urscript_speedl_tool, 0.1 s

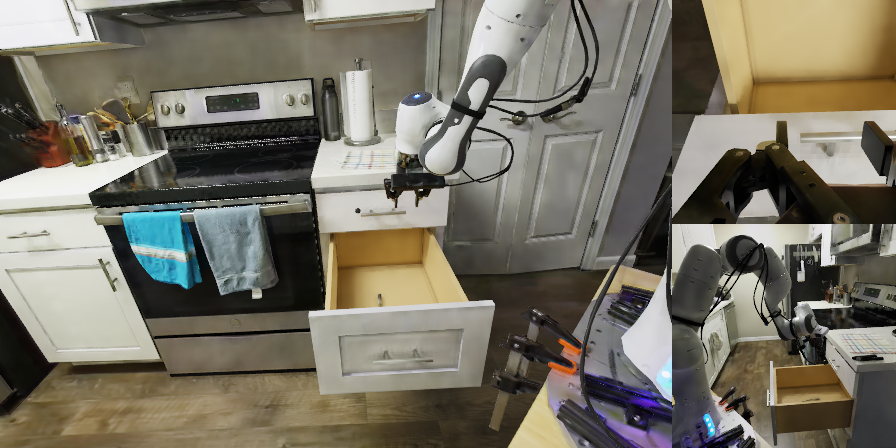R 188 400 925, 2 93 37, -100 -1 6, 58. Camera 326, -3 44 90, 100 7 0

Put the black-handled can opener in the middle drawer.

speedl(in_tool([-0.139, -0.125, -0.212, -0.02, 0.22, -0.04]), a=5)
rq_move(87)
